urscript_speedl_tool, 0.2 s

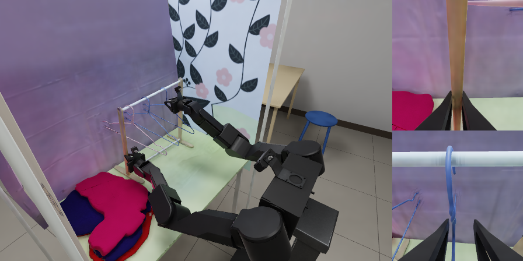R -155 563 1104, -80 10 59, 59 0 81, 33. L -367 776 895, -76 0 65, 65 0 76, 12. Base. Camera 942, 0 56 83, 100 0 0

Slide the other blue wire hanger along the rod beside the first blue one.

speedl(in_tool([-0.009, 0.012, -0.056, -0.02, -0.03, 0.01]), a=5) # right
rq_move(168) # right
speedl(in_tool([0.000, 0.000, 0.000, 0.00, 0.00, 0.00]), a=5) # left
rq_move(255) # left
set_base([0.000, 0.000, 0.00])
